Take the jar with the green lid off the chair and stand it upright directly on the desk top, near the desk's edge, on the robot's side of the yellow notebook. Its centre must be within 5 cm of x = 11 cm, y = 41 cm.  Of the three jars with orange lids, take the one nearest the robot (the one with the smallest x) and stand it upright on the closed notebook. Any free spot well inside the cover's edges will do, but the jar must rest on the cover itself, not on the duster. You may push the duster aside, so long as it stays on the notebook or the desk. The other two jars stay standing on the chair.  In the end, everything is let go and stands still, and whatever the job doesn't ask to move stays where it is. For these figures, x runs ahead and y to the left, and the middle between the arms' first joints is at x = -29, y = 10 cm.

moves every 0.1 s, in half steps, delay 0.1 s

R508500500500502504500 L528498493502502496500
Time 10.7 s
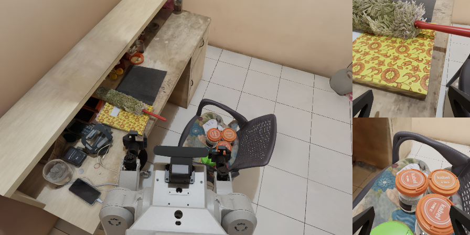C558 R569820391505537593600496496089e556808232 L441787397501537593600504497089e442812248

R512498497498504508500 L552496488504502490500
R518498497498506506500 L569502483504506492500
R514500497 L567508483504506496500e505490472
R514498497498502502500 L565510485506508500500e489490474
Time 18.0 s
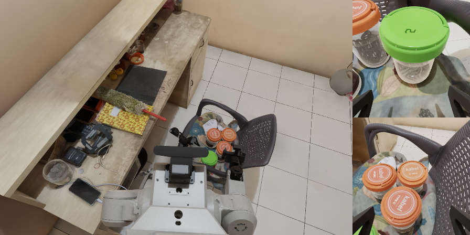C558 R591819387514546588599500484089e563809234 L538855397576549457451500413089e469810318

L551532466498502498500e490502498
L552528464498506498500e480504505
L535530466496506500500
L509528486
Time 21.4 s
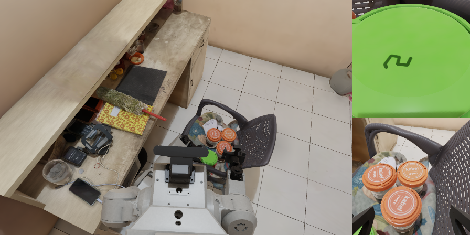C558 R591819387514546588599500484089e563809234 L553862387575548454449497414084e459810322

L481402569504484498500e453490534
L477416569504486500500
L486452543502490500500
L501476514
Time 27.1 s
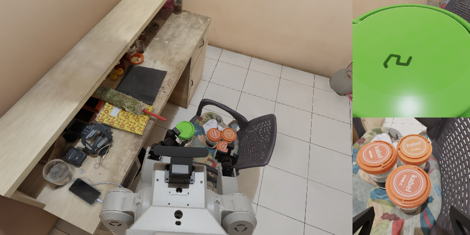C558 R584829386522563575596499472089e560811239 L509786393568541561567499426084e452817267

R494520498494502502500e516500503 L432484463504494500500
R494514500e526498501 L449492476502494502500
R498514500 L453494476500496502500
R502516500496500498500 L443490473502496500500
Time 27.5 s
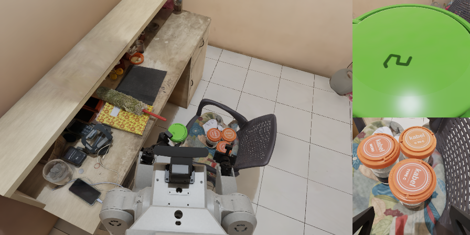C558 R581832386521565573596501471089e561811239 L499784388566540564570498429084e449816260

R500522498 L429480469504494502500e488490456
R500516498e522498501 L447490478504496504500e497492468
R500514498496500500500e530498501 L453492480502498502500
R500516500 L445488478500496500500
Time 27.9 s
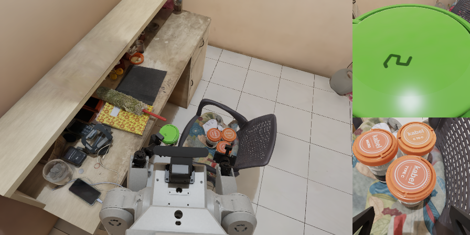C558 R581835386521566572596500471089e563811239 L488781384564539566572499431084e446815255

R502520498496500500500 L427478479502494500500
R502516498 L449486484
R500514500498498500500e532496499 L453490484502498502500
R502518500e542494498 L441488485
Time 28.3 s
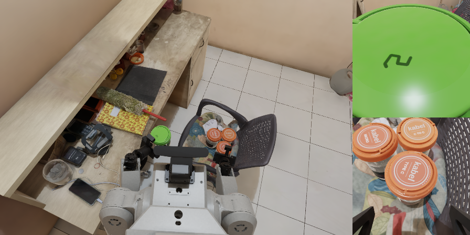C558 R581838385520568571596501472089e567810239 L476778380563538568574497433084e443813251

R504520498498496498500 L423482485502494504500
R510514498 L448490490502496504500e490498494
R504514498 L456488492500498502500e494500500
R502516498498498500500e532494501 L444486493500496502500
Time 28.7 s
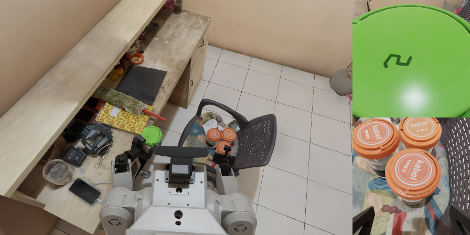C558 R581840386520568571596500474089e572810239 L464776379560539570576498435084e440813250

R502518498e540492500 L422484497500490504500
R506512500 L448488498502494504500
R508512500 L454490496500496504500
R504514498498498500500 L442492499498494504500
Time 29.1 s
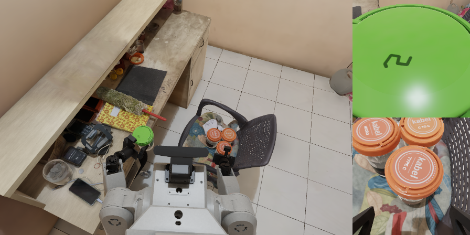C558 R581843386519568571597500475089e577809239 L453773378557539572579498438084e438813251

R504518498e536492500 L420492502498488506500
R502512498e540490500 L444498504498492506500
R508510498500498496500 L452506500496492504500
R508510500 L446512500494492504500e492500506
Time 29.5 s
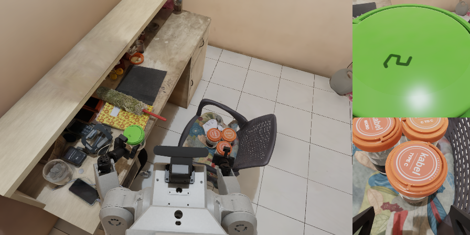C558 R581845386517568571597500477089e581808239 L440773378552541575583498444084e434813252

R506512498500498498500 L434514501494488506500e494502506
R502514496e526492501 L444514504494488506500
R502508498e526492501 L474506501498494504500
R508508498498498498500 L486514499
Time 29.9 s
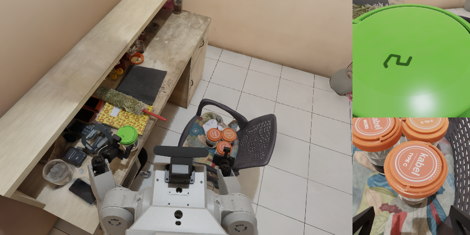C558 R581847386516568571598500478089e584807239 L430775379545545577586498450084e433813253

R506506498 L488522499
R504506498 L486528499496498502500
R504506498 L490526498e520500495
R504506498e524492501 L490520498e522502497
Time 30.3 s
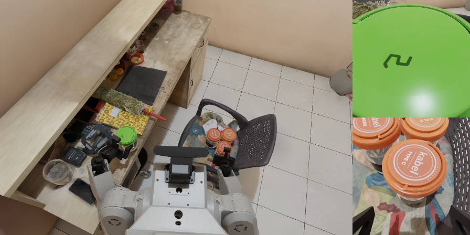C558 R582847386516568571598499478089e587806240 L429778379545546577587499450084e435813252

R504506498e528492503 L492518498500498502500
R506506500500498498500 L492516500
R506506500 L492516498498498504500
R504506498 L492516498
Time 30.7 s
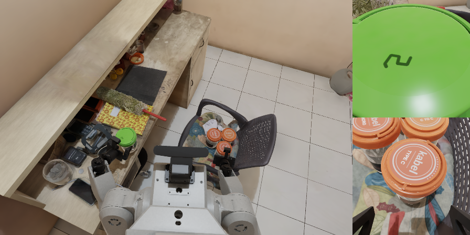C558 R582848386516568572598499479089e590805240 L428781379544546577587499450084e437813251

L494510498
L496504498
L496502500
hold
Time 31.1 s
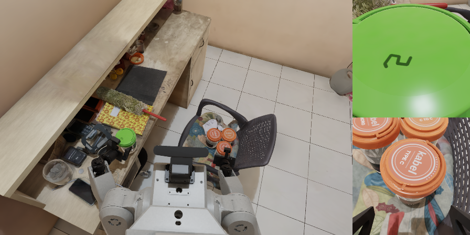C558 R582848386516568572598499479089e590805240 L428782378544547577587499451084e437813250

hold
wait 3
R502504506496500502500 L500500500500498500514
R505510514494498502500 L500502500500498500507
R507520520494498500500 L500500500500500500506
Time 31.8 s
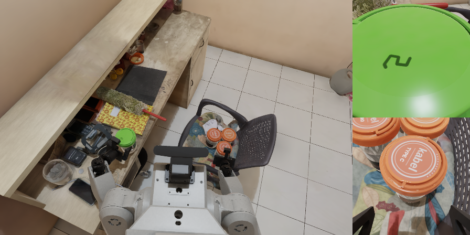C558 R582851385515570569598500479089e591805241 L427782379543547577587500451089e437813250

R509522528496498500500
R507530528500496500500e529500533 L489496480
R509538526502494500500e535496528 L480488461
R513538525504494498500 L470470449504500498500
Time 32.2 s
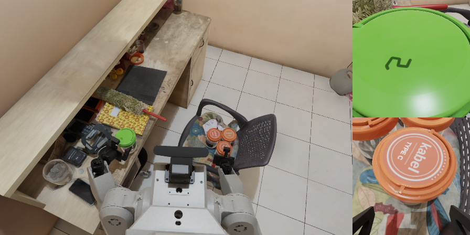C558 R582857389512571569598500482089e593806245 L425780376543546578587501452089e437813249

R517534525506496496500 L472464445504502496500
R511522524506496498500 L478468457
R503520518 L485460471506502498500
R509516520504500498500 L489452478508504496500
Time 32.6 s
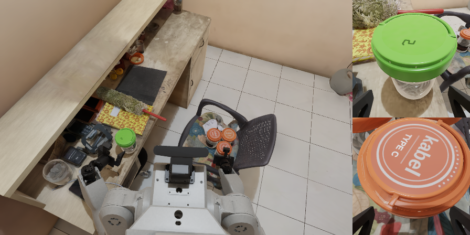C558 R584863393511570571599501484089e596806249 L420773367545543578587500450089e436811245

R507512522 L489452482508502496500
R503510518 L489462486506502498500
R500504510 L498476494
R503500512 L498480498
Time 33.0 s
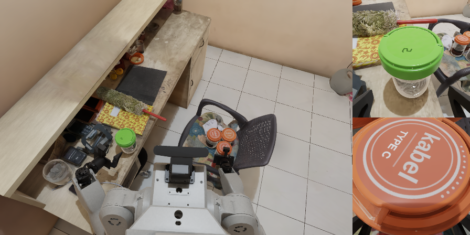C558 R586866395512568572599499484089e596806251 L418766364546539580586501450089e434811246

R503502512 L498478498502500498500
R503502512 L498476496
R501500512 L498480498
R498500510 L498482498502502498500
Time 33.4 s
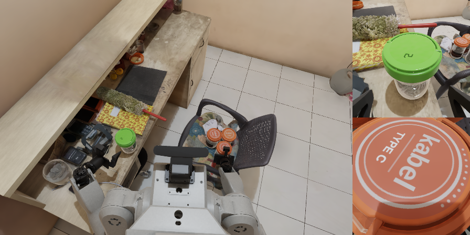C558 R586867396512568572599499484089e596807252 L417763364546538580586500450089e433812248

R498502510 L498482498
R500502510 L498482498
R500500510 L500486498502502500500
R500498508 L500490498
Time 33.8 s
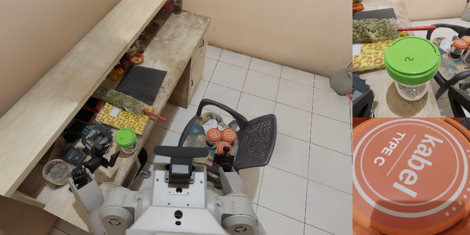C558 R586868397512568572599499484089e596807253 L417760363547537580586500449089e431812249

R500496504 L500496500e490496494
R498496504 Le490496492
R498496504
R498496504
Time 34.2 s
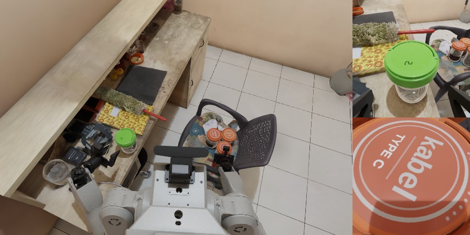C558 R586868398512568572599499484089e596807254 L417759363548536580586500448089e430812249

R500498502
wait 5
R500500500500498500494
R500500500500498500494
R500500500500500500488
R500500500500500500488
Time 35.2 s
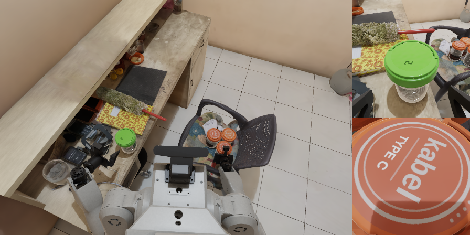C558 R586868398511568572599500484080e596807254 L417759363548536580586500448089e429812249

R500500500500500500488
R500500500500500500494
R500500500500500500494
R500474494498498500494
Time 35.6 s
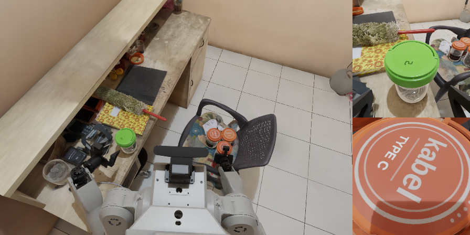C558 R586868398511568572599500484080e596807253 L417759363548536580586500448089e429812249

R497448488496496500504
R493412478496492502500
R501390476496490500500
R503396472496488498500
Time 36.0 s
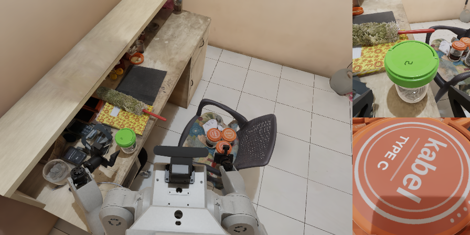C558 R584855394507572569599501490080e599805250 L417759363548536580586500448089e429812249

R497412474496488498500
R497450484500492500500
R500478496e522486497
R502496500e514492501
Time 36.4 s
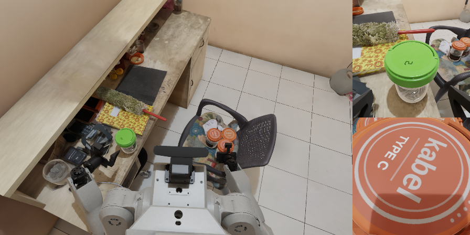C558 R583844390503573568600500495080e605801247 L417759363548536580586500448089e429812249

R502496502
R502494504
R502494504
R502494502
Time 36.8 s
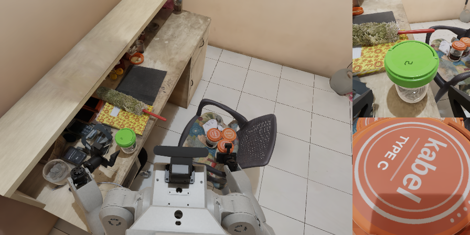C558 R583845390503573568600500496080e606800247 L417759363548536580586500448089e429812249

R502496502
R502496502
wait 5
R484478501500496500500
R468456501502490500500
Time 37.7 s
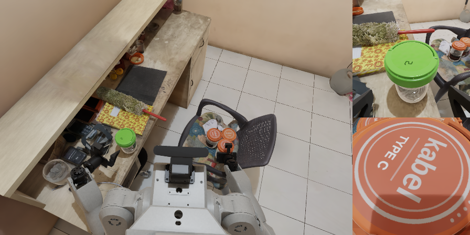C558 R583843390503573568600499496080e607800248 L417759363548536580586500448089e429812249

R444428508504484500500e535486522
R431414513504480500500e546484536
R427404517506476500500
R427400517510478500500
